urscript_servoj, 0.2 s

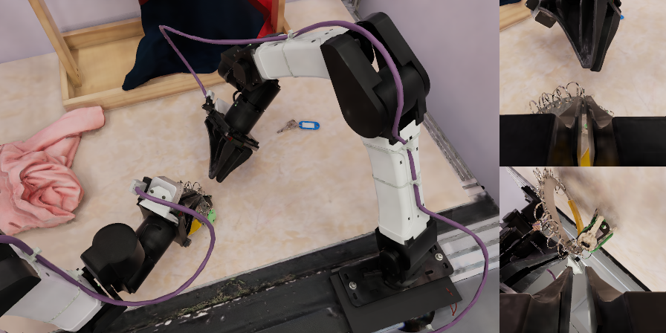R joints 22 119 82 -56 -52 20, 260 -45 88, -34 72 -60, -14 -67 -73, 15. L joints -60 97 12 80 -13 -1, 219 8 92, 69 -72 -9, -72 -69 0, 6. Camera -118 3 724, 50 -15 -85, -30 -95 -1
servoj([0.3902, 2.0766, 1.4364, -0.9861, -0.9092, 0.3467]) # right
rq_move(212) # right
servoj([-1.0470, 1.6892, 0.2062, 1.3959, -0.2348, -0.0201]) # left
rq_move(239) # left

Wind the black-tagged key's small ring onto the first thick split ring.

servoj([0.4048, 2.1181, 1.5012, -1.0975, -0.8826, 0.5873]) # right
rq_move(210) # right
rq_move(255) # left
